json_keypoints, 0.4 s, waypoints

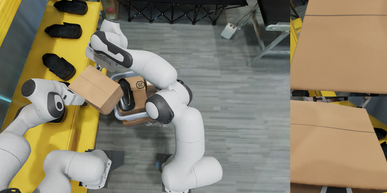R 519 251 297, -53 36 -77, 49 87 7, 0. L 358 360 301, 29 -17 -94, -48 -88 1, 70. Camera 72 -49 1120, 33 2 -94, 6 -100 0
{"right": {"points": [582.6, 207.7, 389.0, 513.7, 241.8, 296.4, 523.4, 259.2, 297.7]}, "left": {"points": [322.6, 380.2, 414.2, 336.0, 320.5, 301.6, 379.3, 399.2, 300.9]}}

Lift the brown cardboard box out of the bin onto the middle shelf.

{"right": {"points": [540.5, 267.9, 391.9, 468.8, 305.4, 302.7, 477.8, 323.1, 305.2]}, "left": {"points": [294.2, 422.1, 427.1, 309.4, 363.8, 314.0, 349.9, 444.4, 313.9]}}
